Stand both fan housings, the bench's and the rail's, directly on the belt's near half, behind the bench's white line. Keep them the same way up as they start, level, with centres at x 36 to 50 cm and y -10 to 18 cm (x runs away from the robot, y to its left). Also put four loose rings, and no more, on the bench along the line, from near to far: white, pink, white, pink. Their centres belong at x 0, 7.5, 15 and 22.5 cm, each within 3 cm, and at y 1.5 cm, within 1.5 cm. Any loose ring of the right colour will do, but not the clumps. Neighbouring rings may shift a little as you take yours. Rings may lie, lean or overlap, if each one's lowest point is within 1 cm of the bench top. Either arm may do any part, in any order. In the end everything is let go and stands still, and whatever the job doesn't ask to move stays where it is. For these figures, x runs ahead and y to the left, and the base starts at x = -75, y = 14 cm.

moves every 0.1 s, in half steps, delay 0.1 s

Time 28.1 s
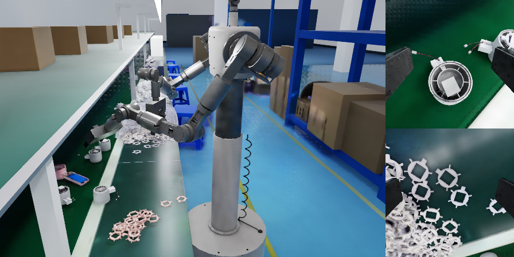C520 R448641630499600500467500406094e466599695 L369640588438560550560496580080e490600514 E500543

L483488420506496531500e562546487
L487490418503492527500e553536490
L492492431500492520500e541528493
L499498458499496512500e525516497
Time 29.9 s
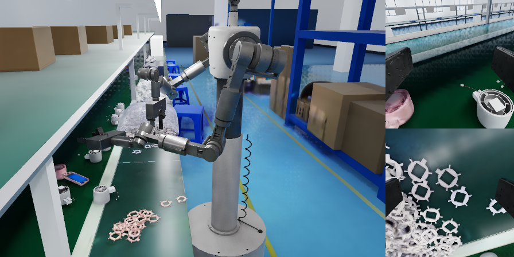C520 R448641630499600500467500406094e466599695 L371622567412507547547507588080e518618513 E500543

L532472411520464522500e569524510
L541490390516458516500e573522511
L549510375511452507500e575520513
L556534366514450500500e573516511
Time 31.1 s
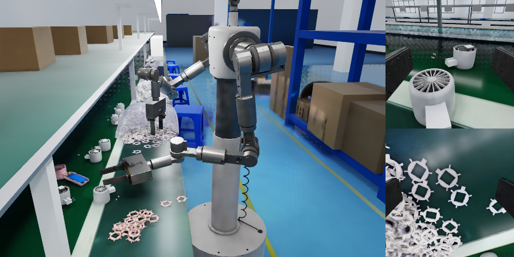C520 R448641630499600500467500406094e466599695 L408642502408510461461499592080e557626518 E500543

L511510491e506500501
hold
hold
hold
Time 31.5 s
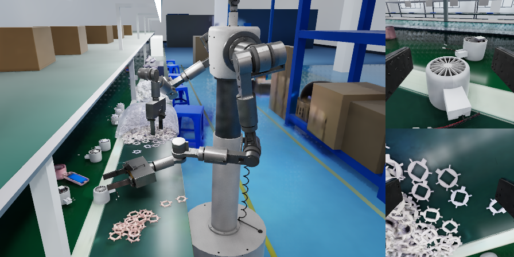C520 R448641630499600500467500406094e466599695 L410645499410512458457500590080e558626518 E500543

hold
L496512496
L493522491
L491522489
L489522489e482502466
L491520491e482502464
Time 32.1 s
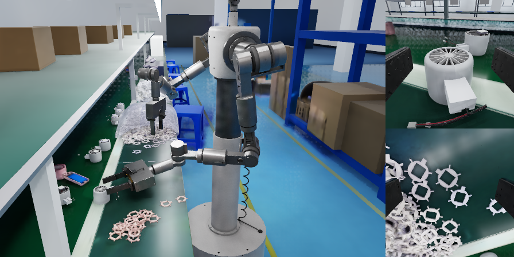C520 R448641630499600500467500406094e466599695 L409649498410513457457500590080e557626517 E500543

L489518491
L487522492
L487522494
L487522494
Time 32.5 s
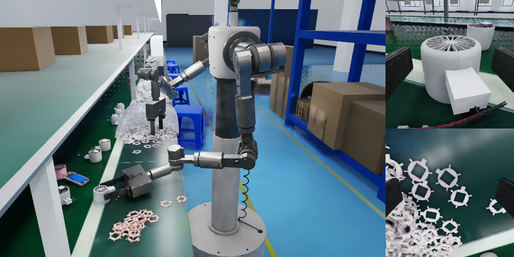C520 R448641630499600500467500406094e466599695 L407654496410513458457500591080e553626512 E500543

L491516495
L492510497e488500482
L494512497e488500482
L498506498500500500465
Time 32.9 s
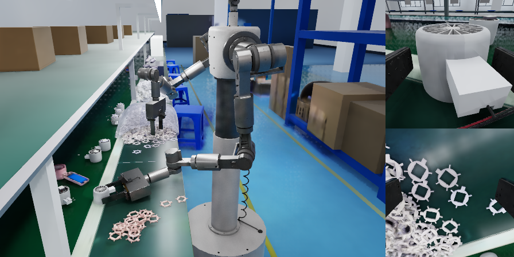C520 R448641630499600500467500406094e466599695 L405658495410513458457500590080e550626511 E500543

L500500500500500500465
L500500500500500500485
L500500500500500500487
L500500500500500500487
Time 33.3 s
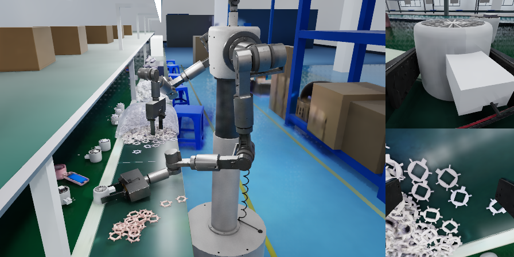C520 R448641630499600500467500406094e466599695 L405658495410513458457500590059e549626510 E500543

L500500500500500500487
L500476500
L500450500
L493428511
L483418524
L474422535
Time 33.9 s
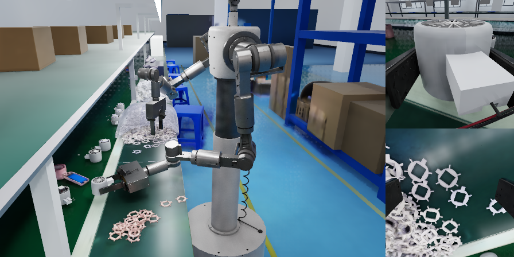C520 R448641630499600500467500406094e466599695 L403644496411513457457502590059e549626511 E500543

L467426540e463498510
L481458524e474498499
L495490505
hold
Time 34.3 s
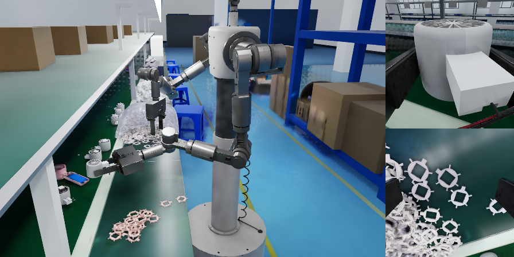C520 R448641630499600500467500406094e466599695 L399633503410512458458500591059e545626513 E500543

hold
hold
L498500500498500502490e500500498
L494492501494502501490e498500500
L490482503486504500490e496500502
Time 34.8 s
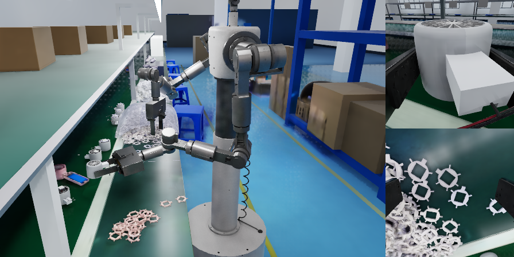C520 R448641630499600500467500406094e466599695 L399634503410512458457501590059e545626513 E500543

L483474506479506504490e492500501
L479466510471506505490e490498501
L474460513465508504490e486498502
L472456519459510505490e484498502
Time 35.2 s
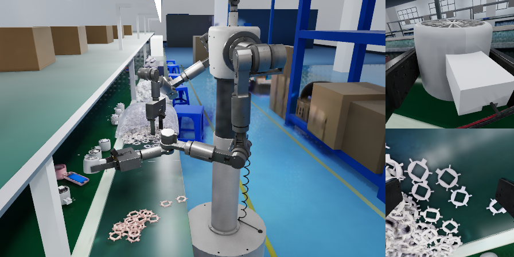C520 R448641630499600500467500406094e466599695 L395628503408503460461517590059e543626513 E500543

L469452529453510505490e481498504
L466452536449510504490e477496503
L464452546445512504490e477496503
L466456554439514503490e477496503
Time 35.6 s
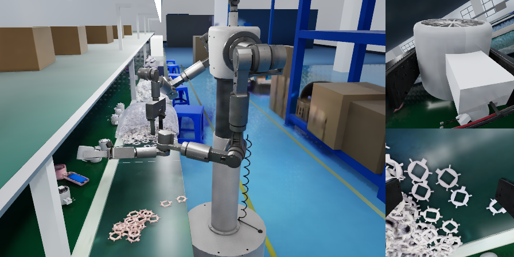C520 R448641630499600500467500406094e466599695 L388618510406487469467548581059e539625514 E500543

L467460563437514503490e477496505
L466470571434512500490e475494505
L467478579432512500490e473494505
L468488583430514500490e473494505
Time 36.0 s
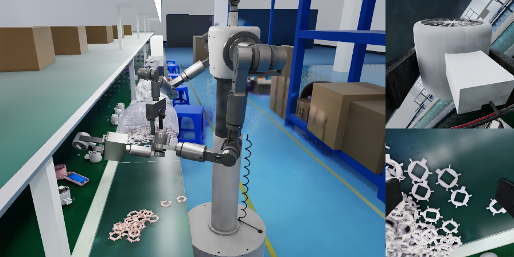C520 R448641630499600500467500406094e466599695 L381610524404475488472581551059e534624515 E500543

L470502585428514500490e473492505
L470514585426514499490e471492505
L472526581426512499490e471492505
L475536576426510497490e473492505
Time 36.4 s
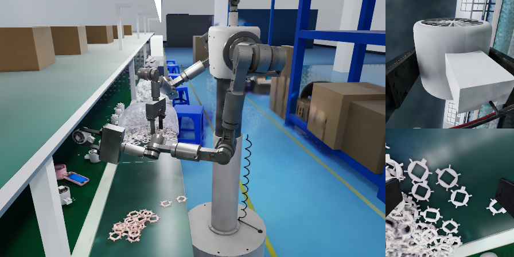C520 R448641630499600500467500406094e466599695 L375611542404475512475597502059e529622516 E500543

L478546570426512497490e475492505
L481554560428512498490e473490505
L482560552426510497490e475490505
L483562542430508498490e475490505
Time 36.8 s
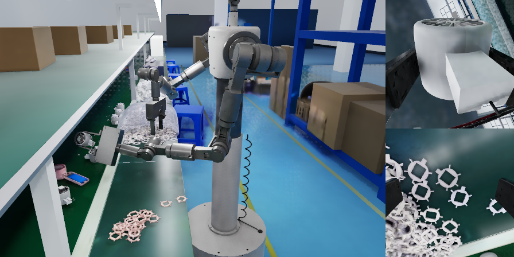C520 R448641630499600500467500406094e466599695 L370622556405489531475583451059e523620517 E500543

L484562532434508498490e475490505
L485562522438508499490e477490503
L488560513440506499490e479492504
L489554507444506500490e481492504
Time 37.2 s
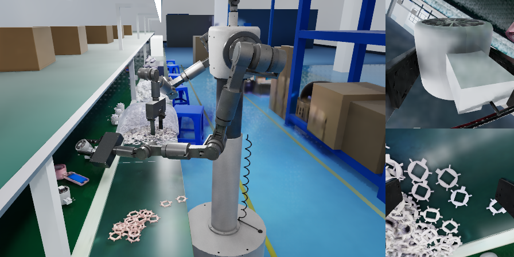C520 R448641630499600500467500406094e466599695 L367635563407507537471550418059e518618518 E500543

L490548501450506498490e482492502
L490542497456504499490e484492502
L491536495462504500490e486494502
L493530493466504500490e488494499
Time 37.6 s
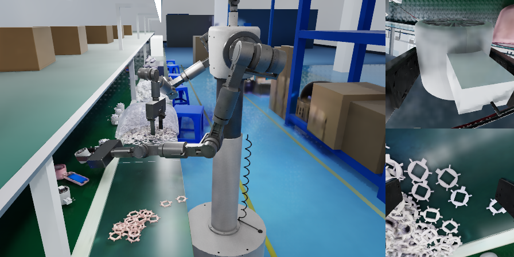C520 R448641630499600500467500406094e466599695 L365645563409521535468517407059e515617519 E500543

L495522491474502501490e492496499
L497516494482502500490e494498499
L498510498488502499490e496498500
L498504498e498500500
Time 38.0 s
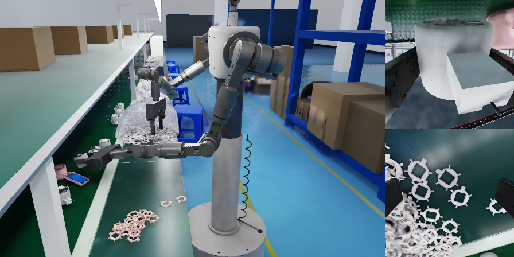C520 R448641630499600500467500406094e466599695 L364649561409527532467501406059e513616519 E500543

hold
hold
hold
hold
hold
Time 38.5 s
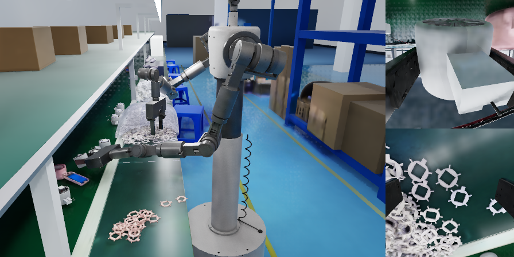C520 R448641630499600500467500406094e466599695 L364649561409527532467500406059e513616519 E500543

L500504500
L500504500
L500506500
L500506500
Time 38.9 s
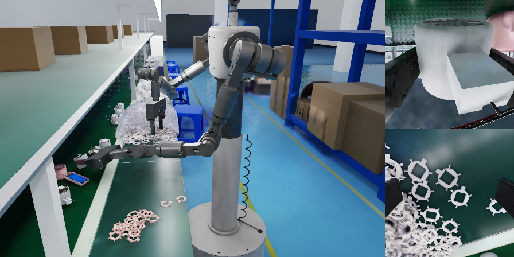C520 R448641630499600500467500406094e466599695 L364650561409528532467500406059e513615519 E500543

L500504500
L500504500
L500506502
L500504502
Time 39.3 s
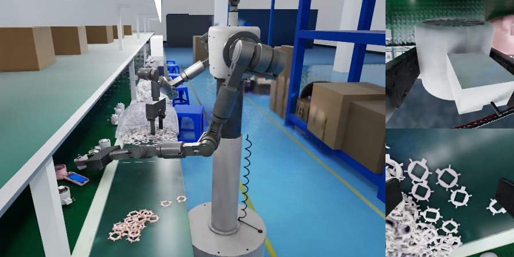C520 R448641630499600500467500406094e466599695 L364651561409528532467500406059e513615520 E500543

L500504500
L500504500
L500504502
L500504502
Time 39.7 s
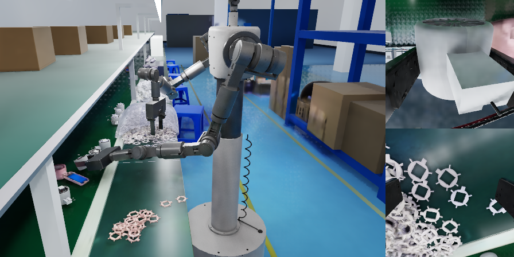C520 R448641630499600500467500406094e466599695 L364652561409528532467500406059e513615521 E500543

L500504500
L500504500
L500506500
L500506500
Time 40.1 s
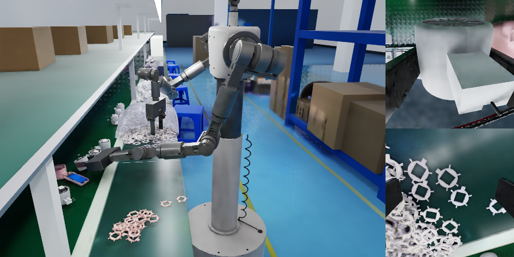C520 R448641630499600500467500406094e466599695 L364653561409528532467500406059e512615521 E500543

L500504500
L500504502
hold
L500504500
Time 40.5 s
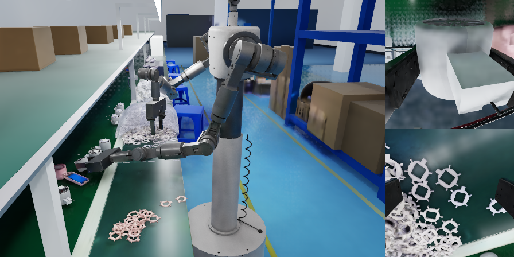C520 R448641630499600500467500406094e466599695 L364654561409528532467500406059e512615522 E500543

L500504500
L500502500
L502504500
L502506500
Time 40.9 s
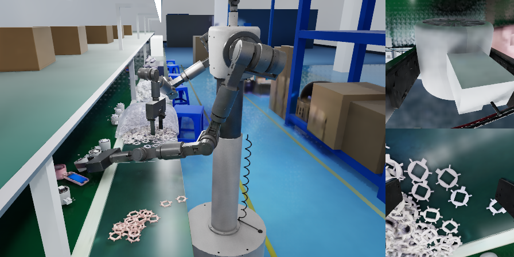C520 R448641630499600500467500406094e466599695 L364654561409528532467500406059e512615522 E500543

L500506502
L500506502
L500500500
hold
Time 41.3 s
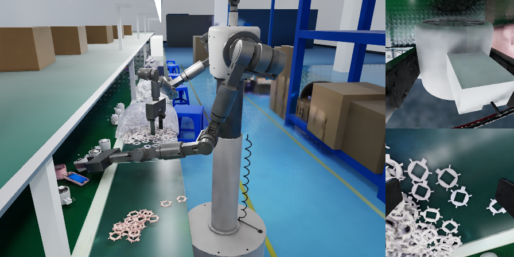C520 R448641630499600500467500406094e466599695 L363654561409527532467500406059e512615523 E500543

hold
hold
hold
L500502502500500500509
hold
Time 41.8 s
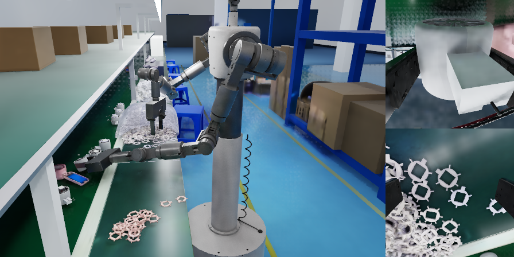C520 R448641630499600500467500406094e466599695 L363654561409527532467500406060e512615523 E500543

hold
hold
hold
L500500500500500500514
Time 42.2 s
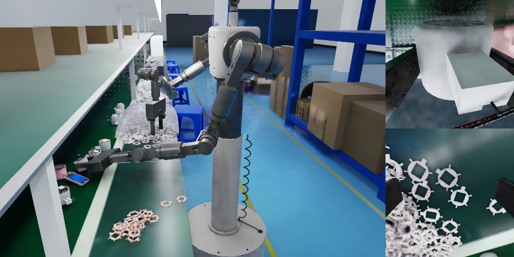C520 R448641630499600500467500406094e466599695 L363654561409527532467500406060e512615523 E500543

hold
L500500500500500500493
L500502500500500500489
hold
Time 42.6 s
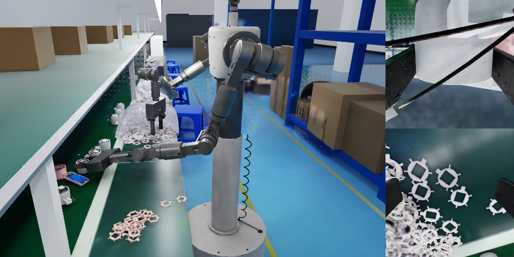C520 R448641630499600500467500406094e466599695 L363654561409527532467500406066e512615523 E500543

hold
hold
hold
L500500500500500500512
L500500500500500500512
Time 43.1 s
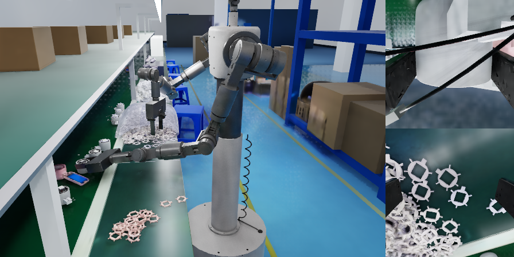C520 R448641630499600500467500406094e466599695 L363655561409527532467500406068e512615523 E500543

hold
hold
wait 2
L508470497
L515442494
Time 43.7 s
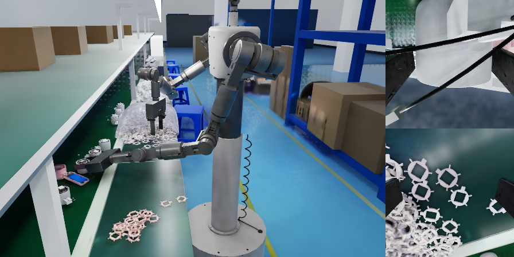C520 R448641630499600500467500406094e466599695 L364653562409527532466500406076e513615521 E500543

L531430490
L546418485
L529456489e513508437
L509496495e498500468
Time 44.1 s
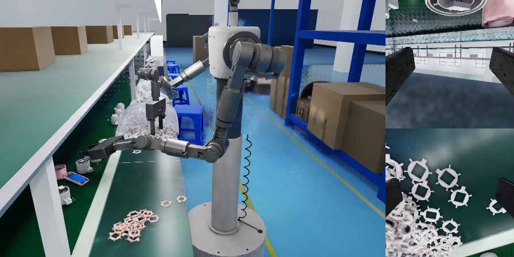C520 R448641630499600500467500406094e466599695 L370637560409526532467501406076e517618511 E500543

L499502494
hold
hold
hold
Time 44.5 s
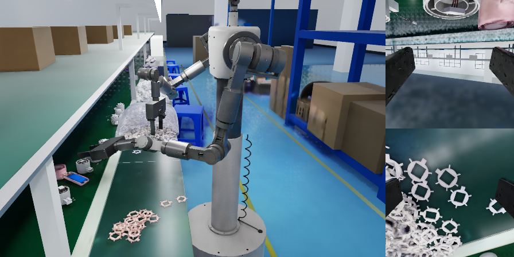C520 R448641630499600500467500406094e466599695 L371638558409527532467500406076e517618505 E500543

hold
L500498496e498500496
L500496484500498496500e494496479
L502496470501498490500e487492458
L505498458500498486500e483486440
L514500453498498482500e479478423
L528508449497500475500e476470409
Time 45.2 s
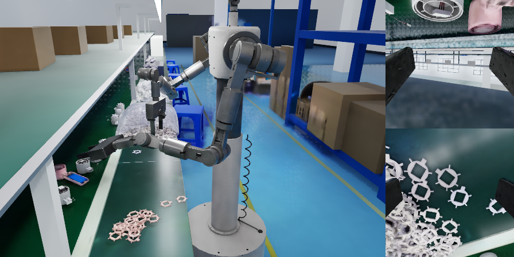C520 R448641630499600500467500406094e466599695 L372637552411535531468503405076e515616496 E500543

L544518449496502469500e476460398
L567530447492504463500e477450391
L593542442487506456500e479442389
L620552436483506452500e485434389
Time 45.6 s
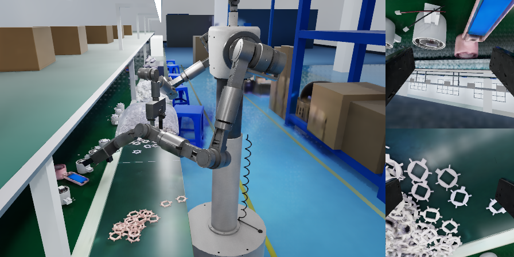C520 R448641630499600500467500406094e466599695 L384642541424558531467507406076e510607475 E500543

L644556426480508449500e490426392
L665552415476510445500e496422397
L678544404474508445500e501420407
L683532397474508447500e506422416
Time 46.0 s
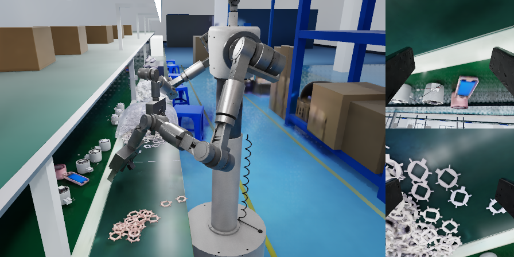C520 R448641630499600500467500406094e466599695 L417654525455586523464506407076e508591453 E500543

L679518396474508451500e511426427
L664504402475506457500e511432439
L639494416480506463500e512444453
L602488435485504472500e510460467
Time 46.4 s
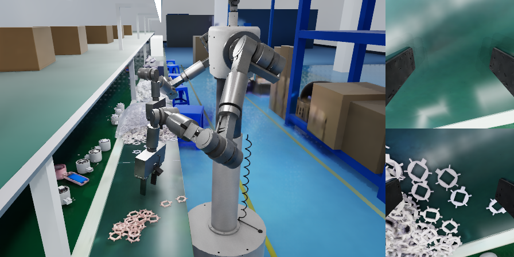C520 R448641630499600500467500406094e466599695 L454657505490599507460502408076e509577438 E500543

L559492463490502485500e506478483
L520498486496502496500e503492492
L502500496
hold
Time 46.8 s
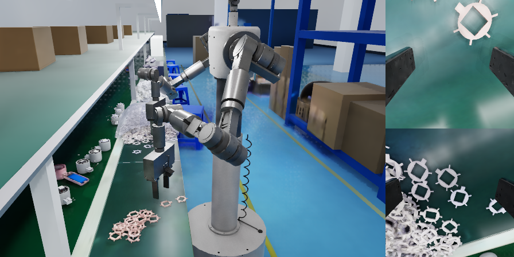C520 R448641630499600500467500406094e466599695 L466656497500600501459501409076e511572434 E500543

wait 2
B496498504
B491497509
B487495513
B483494515
B482493516
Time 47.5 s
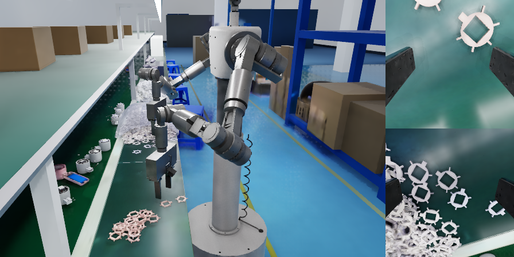C520 R450641629499600500468500405094e467599694 L469655497500600501460501408076e515572434 E500543

B482493517
B482493517
B482493517
B482493517
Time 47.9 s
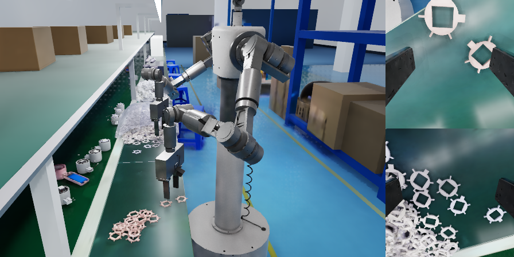C520 R454641629499600500471500404094e469599694 L477655497500600501463501407076e525572436 E500543

B482493517
B487495513
B492497508
hold
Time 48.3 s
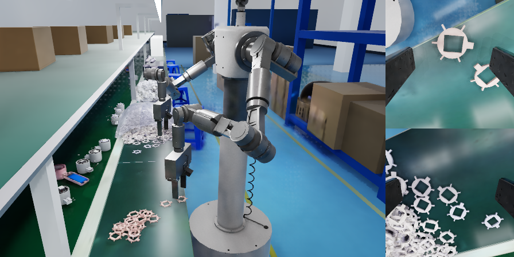C520 R457641628499600500474500403094e470599694 L484655497500600501465501406076e533572437 E500543

hold
hold
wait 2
R486506497e494496499
R450524496500494498500e485488505
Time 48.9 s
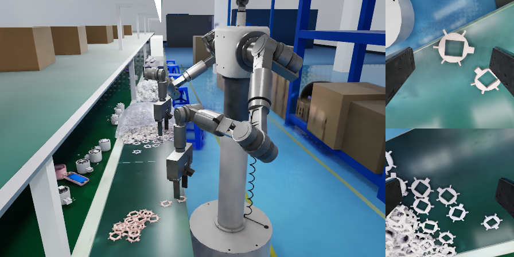C520 R457641627499600500474500403094e470598694 L485655497500600501466501406076e535572437 E500543

R413540499500490498500e475480511
R392548509500490500500e471476515
R395544516500492502500e473476515
R428528514e482484509
